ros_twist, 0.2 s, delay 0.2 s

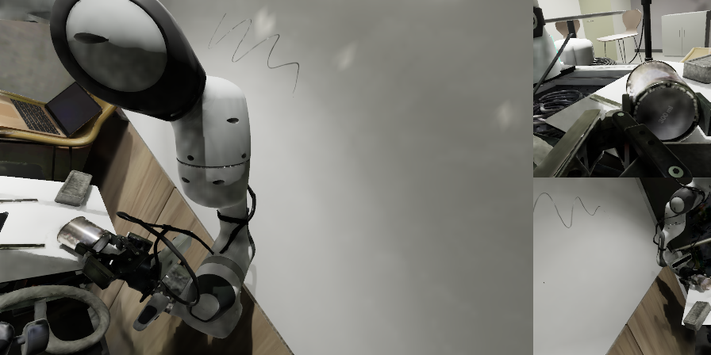R 351 -78 89, -54 84 -3, 84 54 -7, 58. Camera 151 -461 509, 84 49 -25, 54 -65 54

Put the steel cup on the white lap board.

twist: {linear: {x: 0.000, y: 0.000, z: 0.000}, angular: {x: 0.01, y: 0.02, z: 0.00}}
gripper: {position: 0.017}
